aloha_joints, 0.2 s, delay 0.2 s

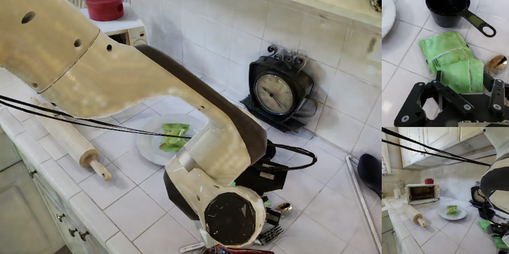R joints -22 35 -22 -109 82 137 61, 557 -400 15, 62 17 -77, 26 -97 0, 77. Camera 124 -555 659, 59 45 -67, 60 -80 0
[-0.390, 0.610, -0.389, -1.908, 1.424, 2.386, 1.069, 0.88]

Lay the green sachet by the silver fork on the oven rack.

[-0.393, 0.606, -0.387, -1.909, 1.423, 2.385, 1.071, 0.89]
